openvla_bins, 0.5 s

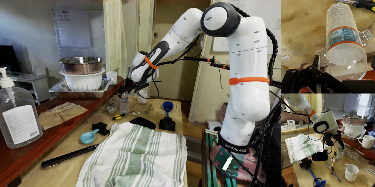R -119 12 962, -42 70 59, -59 29 -76, 88. Camera 519, 4 -93 -38

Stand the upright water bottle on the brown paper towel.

127 128 129 128 128 128 129
